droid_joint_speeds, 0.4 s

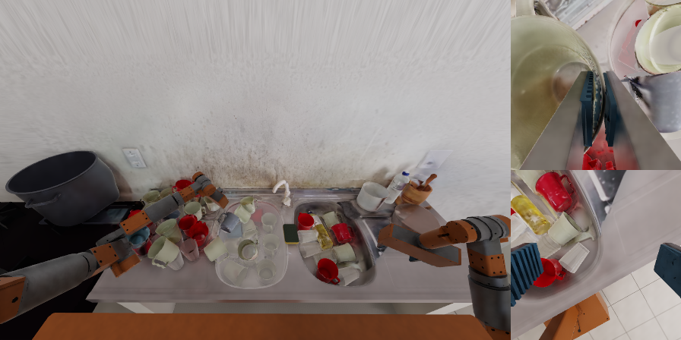R joints 112 -58 -82 -121 27 125 34, 351 -486 311, 30 -17 -94, -50 -87 0, 87. L joints -130 -84 143 -71 -20 76 -13, 658 210 215, 37 -6 -93, -55 -82 -16, 6. Torso joints 359. Base. Camera 56 1 925, 77 1 -63, 1 -100 -1

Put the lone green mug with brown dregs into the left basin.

[0.00, 0.00, 0.00, 0.00, 0.00, 0.00, 0.00, 0.00, -0.02, 0.01, 0.00, -0.17, -0.01, 0.17, -0.04, 1.00, 0.000, 0.000, 0.000, 0.000]
